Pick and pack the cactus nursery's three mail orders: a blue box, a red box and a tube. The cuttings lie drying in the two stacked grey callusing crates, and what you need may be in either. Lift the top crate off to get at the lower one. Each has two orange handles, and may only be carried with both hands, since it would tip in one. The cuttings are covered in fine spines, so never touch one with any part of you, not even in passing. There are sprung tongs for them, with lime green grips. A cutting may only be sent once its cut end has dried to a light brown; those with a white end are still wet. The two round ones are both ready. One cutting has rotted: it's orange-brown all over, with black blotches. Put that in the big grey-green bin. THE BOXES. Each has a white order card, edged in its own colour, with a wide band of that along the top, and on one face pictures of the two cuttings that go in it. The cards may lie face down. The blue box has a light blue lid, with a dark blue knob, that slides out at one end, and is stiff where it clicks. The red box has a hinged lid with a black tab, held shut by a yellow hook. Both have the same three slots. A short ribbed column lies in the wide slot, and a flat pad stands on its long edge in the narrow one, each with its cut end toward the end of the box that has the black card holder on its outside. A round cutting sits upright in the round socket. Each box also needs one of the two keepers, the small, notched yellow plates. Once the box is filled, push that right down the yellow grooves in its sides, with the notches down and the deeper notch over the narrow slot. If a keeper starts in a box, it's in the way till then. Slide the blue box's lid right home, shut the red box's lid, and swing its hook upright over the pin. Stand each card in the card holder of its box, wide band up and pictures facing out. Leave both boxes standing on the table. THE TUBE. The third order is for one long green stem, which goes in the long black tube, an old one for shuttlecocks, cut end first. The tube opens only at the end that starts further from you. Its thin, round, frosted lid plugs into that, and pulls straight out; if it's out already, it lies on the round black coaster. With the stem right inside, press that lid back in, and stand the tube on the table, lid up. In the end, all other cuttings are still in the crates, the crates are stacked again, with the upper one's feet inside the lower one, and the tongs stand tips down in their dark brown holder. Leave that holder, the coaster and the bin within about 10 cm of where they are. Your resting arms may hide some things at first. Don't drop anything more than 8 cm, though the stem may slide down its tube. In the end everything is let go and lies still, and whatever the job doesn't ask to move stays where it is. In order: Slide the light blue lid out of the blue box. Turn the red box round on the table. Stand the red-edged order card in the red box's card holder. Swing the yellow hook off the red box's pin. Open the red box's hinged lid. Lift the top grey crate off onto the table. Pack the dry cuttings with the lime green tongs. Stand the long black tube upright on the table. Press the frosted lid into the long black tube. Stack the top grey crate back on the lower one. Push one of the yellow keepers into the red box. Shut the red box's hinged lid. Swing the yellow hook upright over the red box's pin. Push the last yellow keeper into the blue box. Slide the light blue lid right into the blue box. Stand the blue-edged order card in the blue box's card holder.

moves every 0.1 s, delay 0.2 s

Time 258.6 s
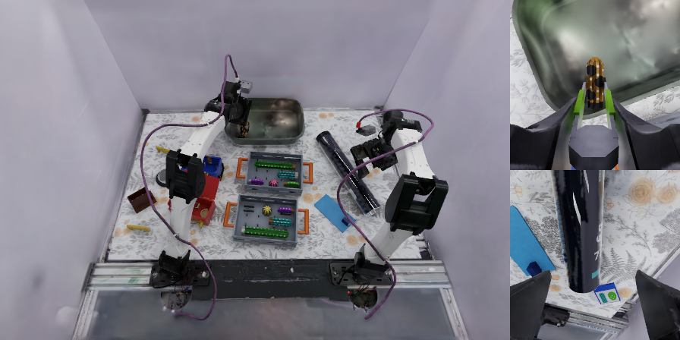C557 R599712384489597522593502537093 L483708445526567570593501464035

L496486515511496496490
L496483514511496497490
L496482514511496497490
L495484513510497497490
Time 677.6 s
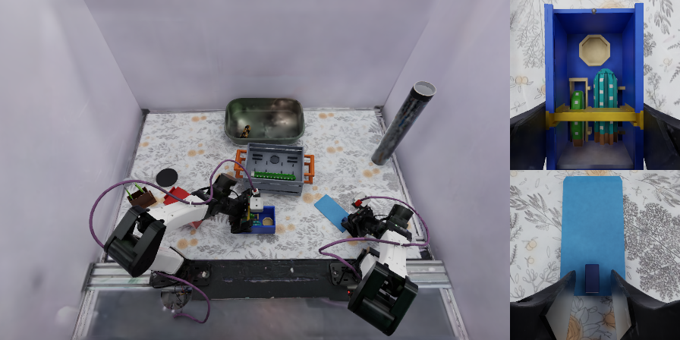C557 R578739348445553565577501564040 L494734348576564501500501400082

hold
hold
hold
hold
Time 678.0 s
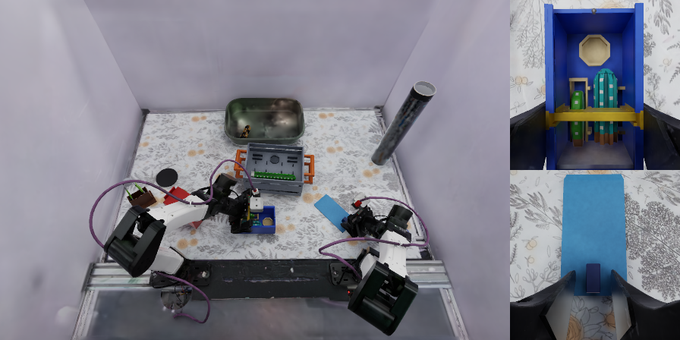C557 R578739348445553565577501564040 L494734348577564501500501400082

R500500500500499499465
R500500500500499499465
R500500500500499499475
R500500500500500499493
R500500500500500500492
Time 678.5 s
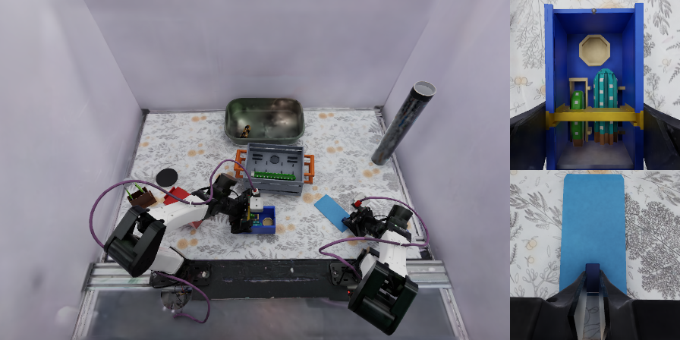C557 R578739348445553564577501564013 L494734347577564500500500400082

R500500500500500500492
R500488500
R500475500
R497455500500498500490
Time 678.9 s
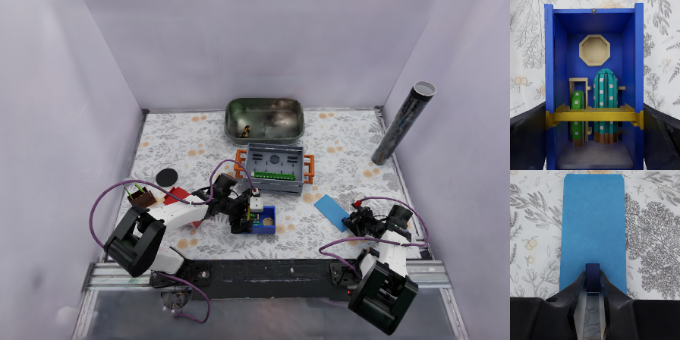C557 R578739348445553564577501564013 L494734347577564500500500400082

R495437500500497500490
R489428498500495500490
R484427493497494502490
R473434487494490503490
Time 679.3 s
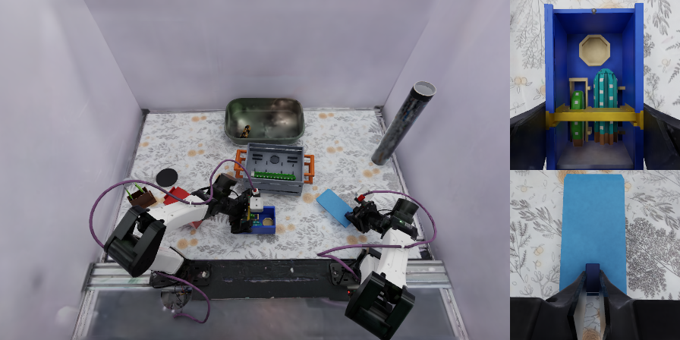C557 R578723350445552565575496566013 L494734347577564500500500400082

R466438485493487503490
R458457483493482503490
R455473483492481503490
R468488486493487503490
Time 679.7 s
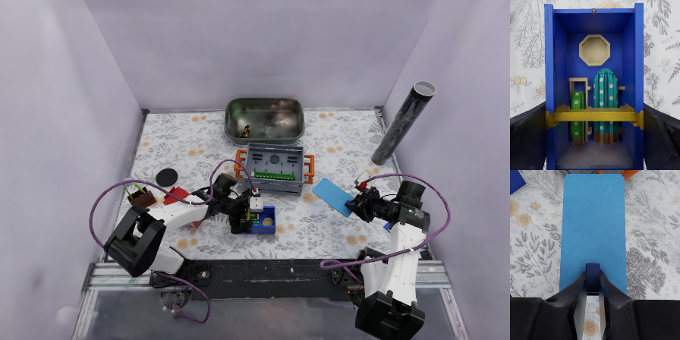C557 R569703348436553556562494578013 L494734347577564500500500400082

R469493489494488502490
R467492493497487501490
R473491497499489501490
R472499500502488501490
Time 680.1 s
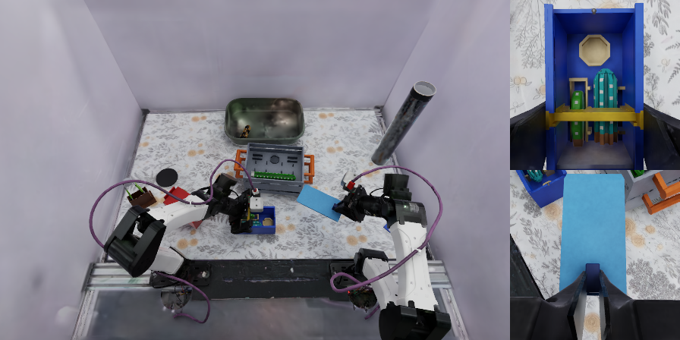C557 R558703343426555538546502589013 L494734347577564500500500400082

R474507505503490502490
R474511505504490502490
R477520503502492502490
R486521508502496502490
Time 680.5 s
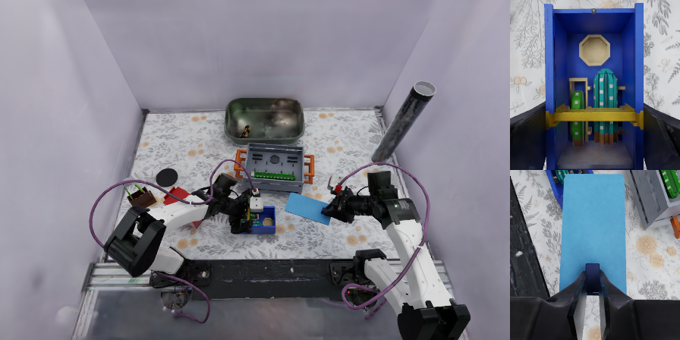C557 R548705340420555523530503595013 L494734347577564500500500400082

R490520509503498502490
R491516509504498502490
R491512508504498502490
R493507508505499502490
